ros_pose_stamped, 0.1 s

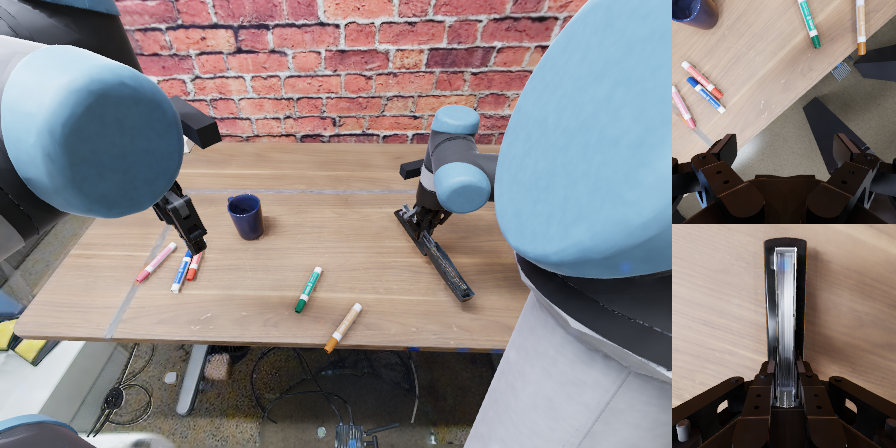R 539 -173 75, -1 0 -100, 35 -94 0, 14. L 334 251 307, 0 1 -100, -68 -74 -1, 85. Camera 39 24 639, 68 2 -73, 2 -100 -1
right_pose: {position: {x: 0.5392, y: -0.1728, z: 0.0748}, orientation: {x: -0.984, y: -0.179, z: 0.003, w: 0.000}}
right_gripper: {position: 0.0141}
left_pose: {position: {x: 0.3337, y: 0.2509, z: 0.3068}, orientation: {x: -0.931, y: 0.364, z: 0.001, w: 0.006}}
left_gripper: {position: 0.0849}

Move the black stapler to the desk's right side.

right_pose: {position: {x: 0.5399, y: -0.2377, z: 0.0668}, orientation: {x: -0.951, y: -0.310, z: 0.003, w: 0.000}}
right_gripper: {position: 0.0002}
left_pose: {position: {x: 0.3337, y: 0.2509, z: 0.3066}, orientation: {x: -0.931, y: 0.364, z: 0.001, w: 0.006}}
